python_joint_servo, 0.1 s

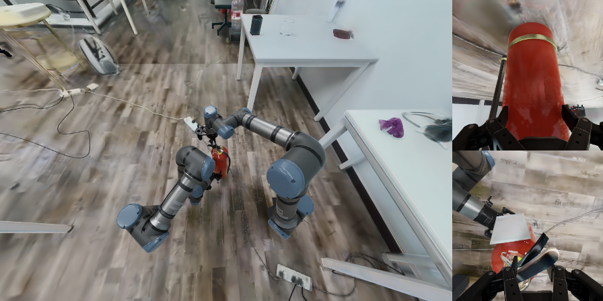R joints 126 -68 87 -109 -90 -63, 436 27 470, 0 0 -100, 99 14 0, 50. L joints -131 -160 -127 77 97 -184, 363 12 191, 73 -46 -51, 53 85 1, 88. Camera -108 -2 1287, 51 -6 -86, -7 -100 3
right.servo_j([2.194, -1.183, 1.510, -1.895, -1.574, -1.094])
right.gripper.move(0.050)
left.servo_j([-2.279, -2.792, -2.223, 1.343, 1.697, -3.217])
left.gripper.move(0.088)

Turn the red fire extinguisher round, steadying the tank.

right.servo_j([2.206, -1.189, 1.517, -1.896, -1.574, -1.233])
left.servo_j([-2.403, -2.764, -2.170, 1.234, 1.941, -3.363])
